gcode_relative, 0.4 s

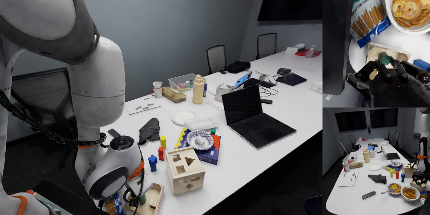R 244 -146 41, 0 0 -100, 96 29 0, 37. Camera 33 -380 683, 76 35 -55, 38 -92 -7

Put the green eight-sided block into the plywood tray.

G91 G1 X-0.6 Y-0.2 Z0.2 A0.0 B0.0 C0.0 S54.4
